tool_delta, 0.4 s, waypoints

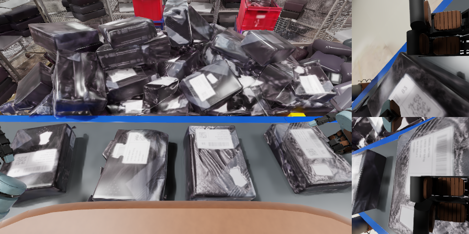R 592 577 409, -83 52 18, -47 -84 26, 145, tips -79 -43 124, -131 -211 81, -105 -224 77, -14 -82 62, 5 -92 53. L -654 582 283, 55 58 -60, -73 68 -2, 147, tips -81 47 121, -122 217 79, -92 222 83, -12 83 62, 8 92 53. Base. Head 0 49. Camera 723, 0 75 66, 100 0 0

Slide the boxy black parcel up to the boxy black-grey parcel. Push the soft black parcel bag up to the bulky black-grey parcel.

R513509519500502503499t500500500i499499499m499499499r500500499l500500500 L494492505499502500499t500499500i500500499m500500500l500500500 B500500500
